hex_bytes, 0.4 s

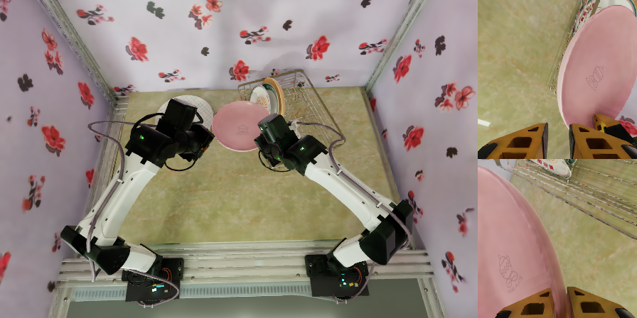R 63 739 448, -28 75 60, 51 65 -57, 6. L -101 675 415, 38 79 49, 58 -61 54, 16. Camera 982, -1 88 47, 100 2 0

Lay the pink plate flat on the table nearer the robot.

7FB7FC7E78127FB807FFF7F98169877DB6FE80976C
